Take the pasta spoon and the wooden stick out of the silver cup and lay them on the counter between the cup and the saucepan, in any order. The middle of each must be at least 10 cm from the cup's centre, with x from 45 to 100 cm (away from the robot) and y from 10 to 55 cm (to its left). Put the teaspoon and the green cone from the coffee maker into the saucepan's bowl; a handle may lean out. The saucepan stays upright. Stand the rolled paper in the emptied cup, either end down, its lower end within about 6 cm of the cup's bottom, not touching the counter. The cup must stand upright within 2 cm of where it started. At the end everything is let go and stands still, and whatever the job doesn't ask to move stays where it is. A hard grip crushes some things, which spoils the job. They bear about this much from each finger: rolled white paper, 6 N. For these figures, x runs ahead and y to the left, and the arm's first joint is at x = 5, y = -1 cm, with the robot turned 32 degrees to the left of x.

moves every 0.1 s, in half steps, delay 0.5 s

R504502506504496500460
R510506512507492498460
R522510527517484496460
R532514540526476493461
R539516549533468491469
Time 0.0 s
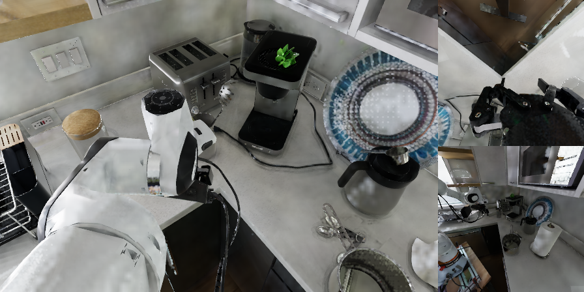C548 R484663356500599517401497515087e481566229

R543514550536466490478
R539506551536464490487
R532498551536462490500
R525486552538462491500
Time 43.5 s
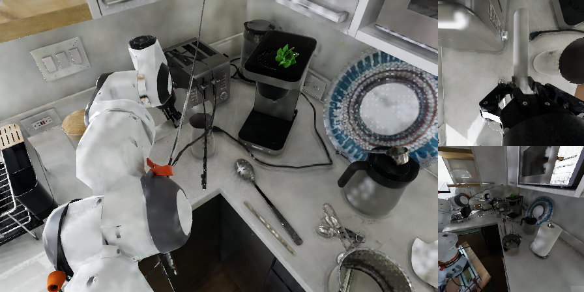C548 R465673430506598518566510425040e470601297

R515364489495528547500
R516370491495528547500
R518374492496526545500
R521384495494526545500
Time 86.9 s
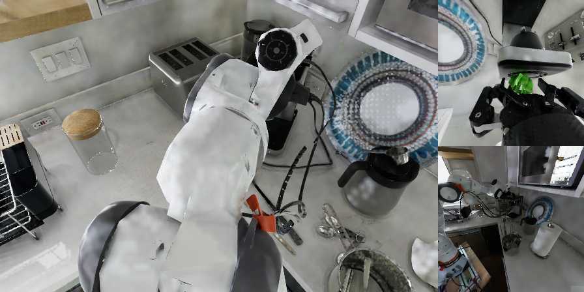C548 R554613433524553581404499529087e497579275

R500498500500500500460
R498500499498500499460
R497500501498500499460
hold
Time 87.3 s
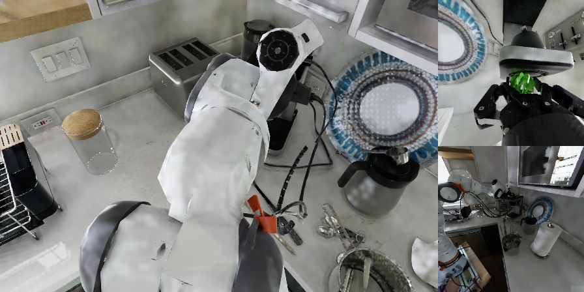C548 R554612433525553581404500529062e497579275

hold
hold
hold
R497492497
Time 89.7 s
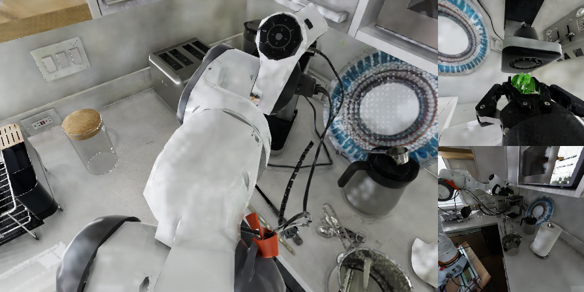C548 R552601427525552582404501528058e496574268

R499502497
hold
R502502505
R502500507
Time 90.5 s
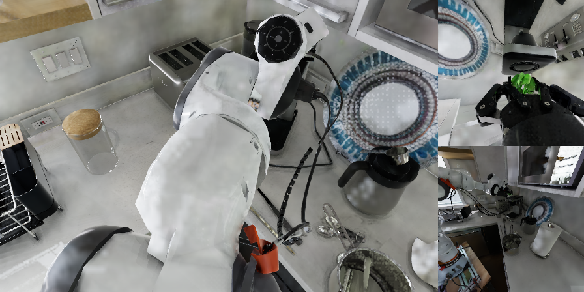C548 R551603423524554581404500529058e495573264

R502498507
R503498508
R504498506
R504498506
R504498506
R502498505
R503498503
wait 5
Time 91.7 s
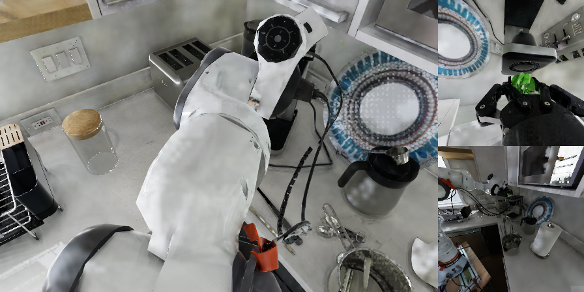C548 R551603424524554581404500529058e495573265

R504502491502502501490
R507504481501506503490
R516508457499510504490
R523512434499514504490
R525518411498518506490
R521522394497520507490
R513526385496522509490
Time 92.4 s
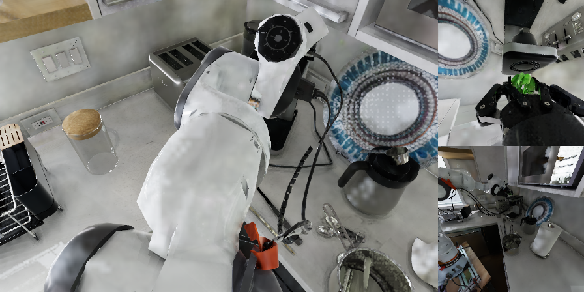C548 R552602424525554581405499530058e495573264

R508530381496522511490
R506534383497522514490
R506538383497524514490
R508542381494524515490
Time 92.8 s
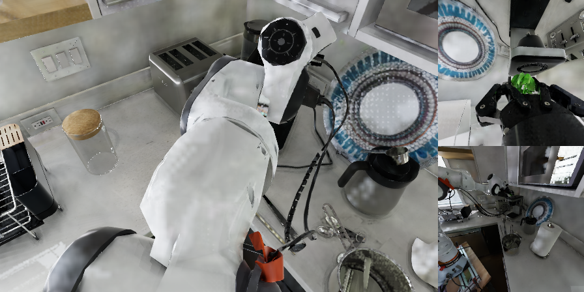C548 R558604418531555578407499538058e495572262

R510544382492526514490
R510546382492526514490
R508546383492528514490
R504546386492528514490
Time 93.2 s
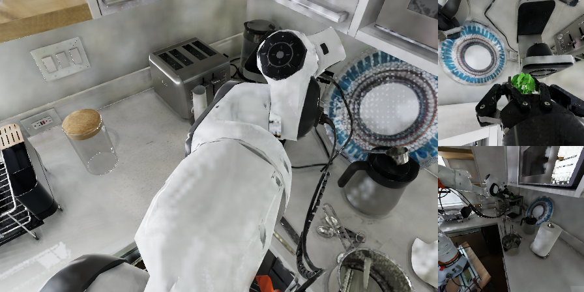C548 R563607405538557573413495549058e495569253

R504546388493528512490
R506546389493528512490
R507548390491528512490
R507548390491528512490
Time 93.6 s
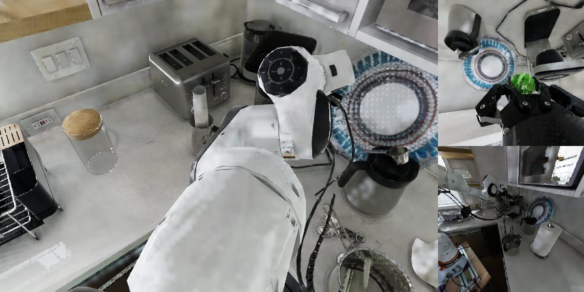C548 R569612392545561566422491562058e494567245

R509548392491528512490
R508548394493528512490
R508548394493530512490
R510548395493530512490
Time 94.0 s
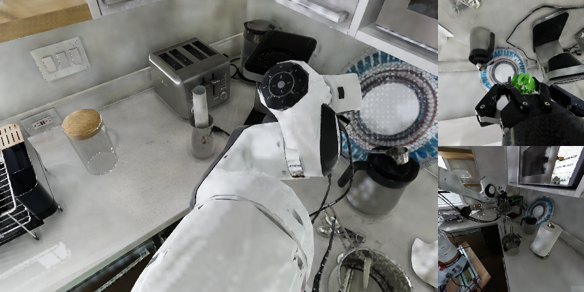C548 R573618378550565557433488573058e493566238

R509548397491530512490
R509548397491530512490
R508548398491530512490
R510550399491530512490
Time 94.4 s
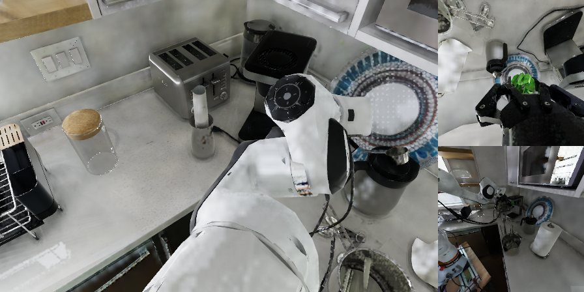C548 R579624365554570546446487583058e491566233

R510550399491530512490
R511550402492530510490
R511548402494530511490
R511548404494530511490
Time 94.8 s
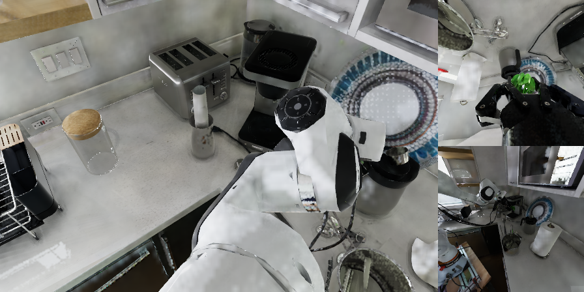C548 R584631353556575535461486591058e489566230

R511548404491530512490
R511548404491528512490
R511550404493528512490
R512550406493530512490
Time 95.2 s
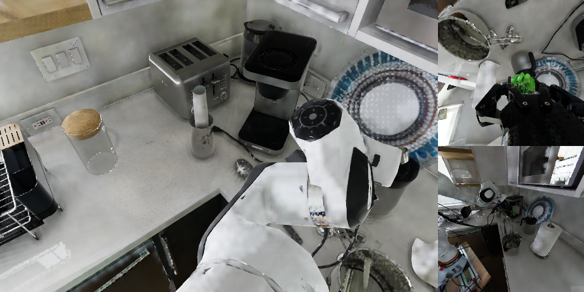C548 R590637340556579523478487597058e488566229

R512552406492530514490
R513554409492530514490
R514556413494530515490
R515560416494530517490
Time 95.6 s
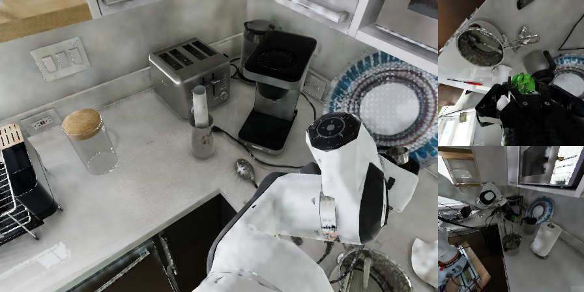C548 R595643327555583512495489599058e488566228

R514562418494530517490
R511568425496530518490
R511570431496528518490
R506580445496524516490
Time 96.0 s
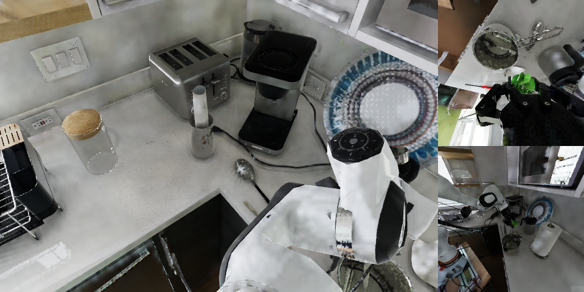C548 R600649314552585501511492599058e488566228

R502590456497520514490
R495600473498514510490
R490606486501508509490
R487610495502502507490
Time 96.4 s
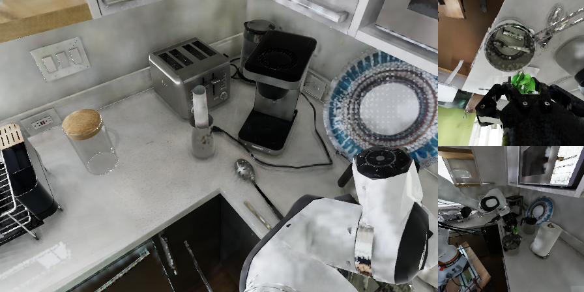C548 R605656301547588490527496596058e491566231

R486608497
R486580497
R486570497
R488560498
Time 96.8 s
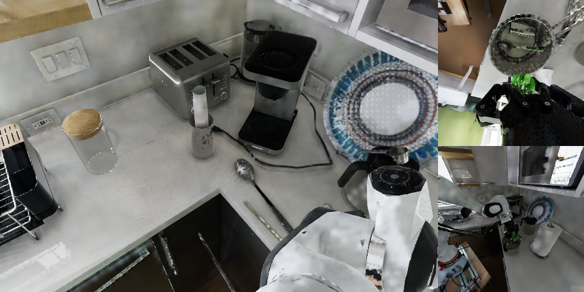C548 R608667294541589484537500593058e495566235

R486556497
R487550495
R487544495
R487538495
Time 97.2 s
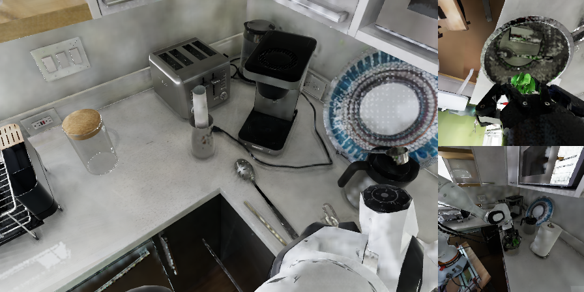C548 R608681294539590483539501592058e500567241

R484534496
R484532496
R484530496
R484524496
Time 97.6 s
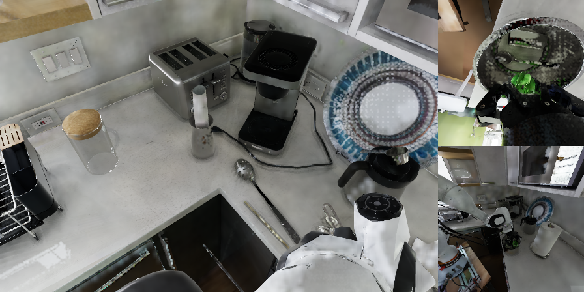C548 R608688294539590483539501592058e503568244

R484524496
R484524496
R485520494
R485516494
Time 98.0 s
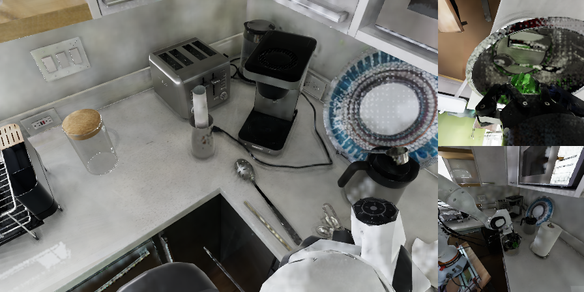C548 R608691294539590483539501592058e505569246

R483514494502498501514
R482510496502498501507
R482510496502498501507
R484508496
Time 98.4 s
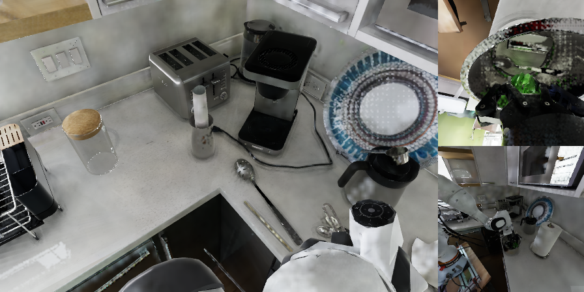C548 R608693294539590483539501592058e506569247

R489504496
R493500497
R494496500
R496494500
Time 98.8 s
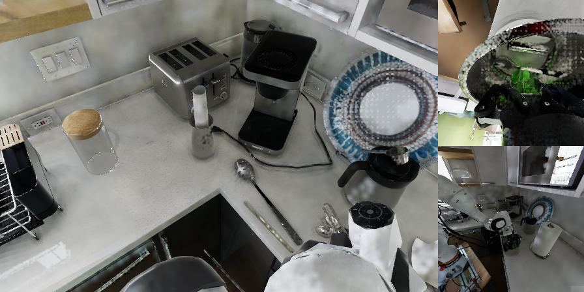C548 R608695294539590483539501592064e506570247

R496492500
R497494501
R498496499
hold
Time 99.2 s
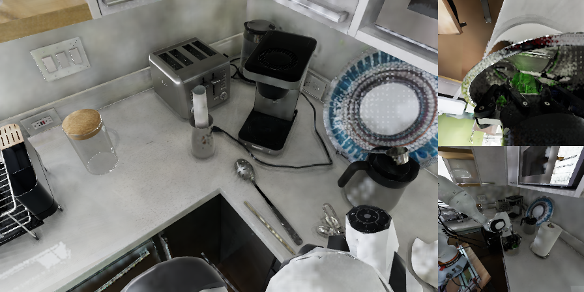C548 R607696294539591483538500592065e506570247

hold
hold
hold
R500486500
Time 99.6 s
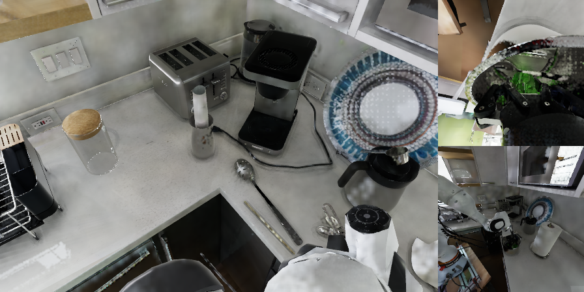C548 R606695294539591484538500593065e505569246

R498470499
R497430501
R496394500
R493364502
R488348504
R480346503
R471350502502496507500
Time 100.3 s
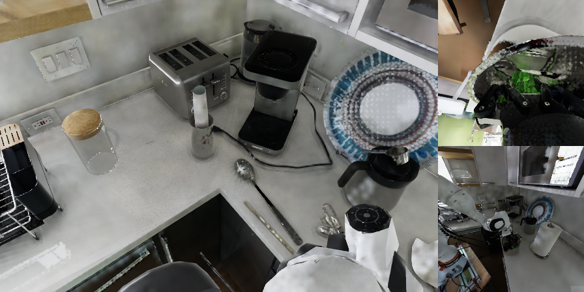C548 R606694294540590484538499592065e504569245

R461360500502496507500
R456368498502496507500
R458398499501496509500
R463426503503496510500
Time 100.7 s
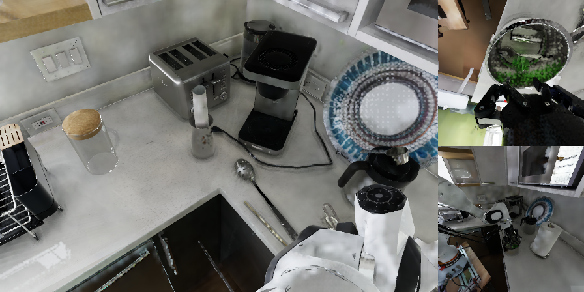C548 R607675293542589483539499592065e496567237

R474462507503496510500
R484488513500496511500
R489502517500496511500
R490508520500496511500
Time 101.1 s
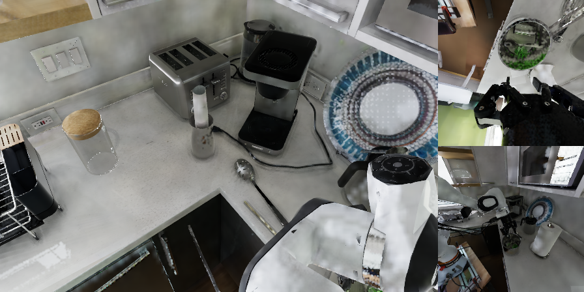C548 R603653291543589483539499592065e487566228

R492508521500496511500
R492508521500496511500
R497506518501498509500
R504502512
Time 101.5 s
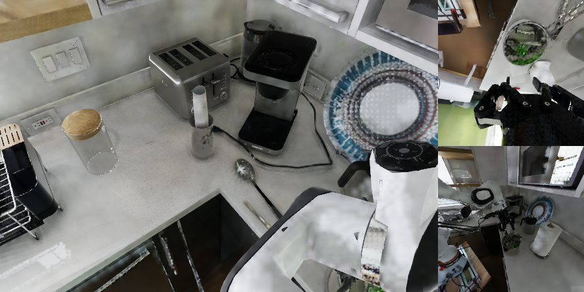C548 R600645289543589483539498592065e483566223

R507502505
R506502500
R504502500
hold
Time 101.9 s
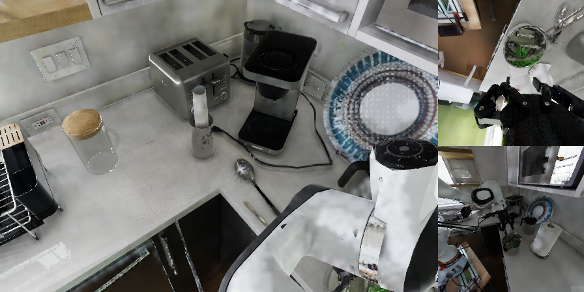C548 R599645290541590484538499592065e483566223

hold
hold
hold
hold
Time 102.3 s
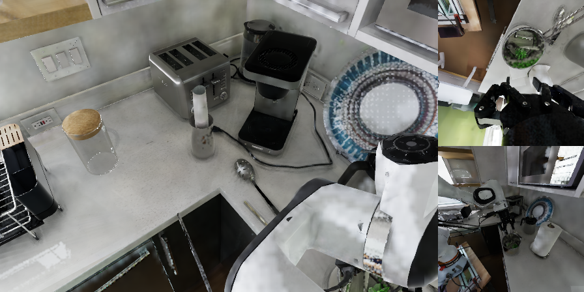C548 R599646292539591484538500593065e485566224

hold
hold
hold
hold
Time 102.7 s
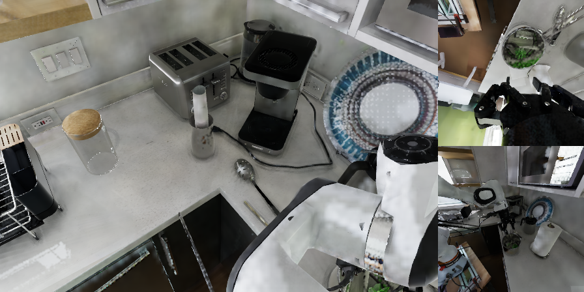C548 R600646292539591484538500592065e485566225

hold
hold
hold
hold
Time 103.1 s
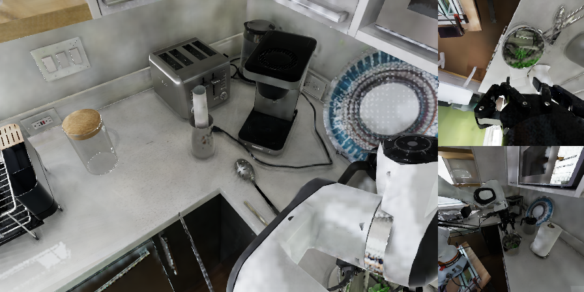C548 R600646292539591484538500592065e485566225

hold
hold
hold
hold
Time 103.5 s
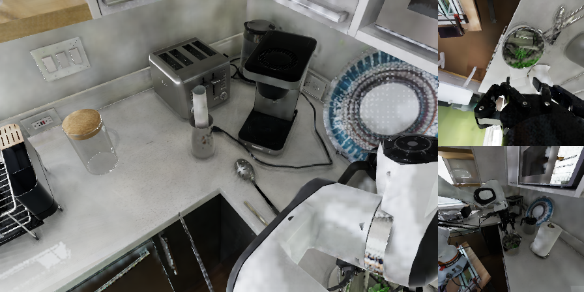C548 R600646292539591484538500592065e485566225

done
